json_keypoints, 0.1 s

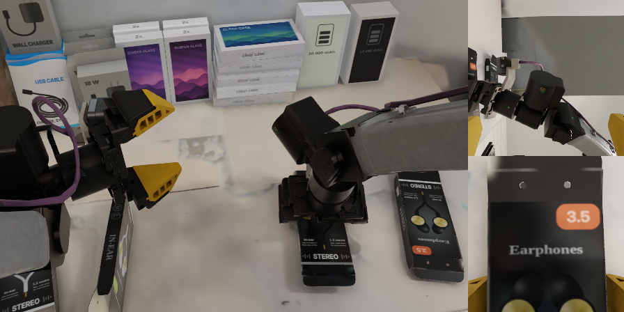R 323 -167 41, 35 -15 -92, -28 -96 5, 74. L 349 51 224, 27 -96 0, 3 0 100, 93. Camera -77 76 620, 68 -18 -71, -25 -97 0
{"right": {"points": [280.5, -148.6, 151.3, 336.0, -122.0, 38.1, 310.0, -211.8, 43.0]}, "left": {"points": [317.5, 166.8, 224.9, 350.9, 51.3, 280.8, 348.0, 51.1, 167.9]}}

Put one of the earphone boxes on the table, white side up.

{"right": {"points": [281.8, -149.4, 166.0, 340.1, -121.9, 54.8, 314.5, -210.2, 57.6]}, "left": {"points": [317.5, 166.8, 225.2, 350.9, 51.3, 281.1, 348.1, 51.1, 168.1]}}
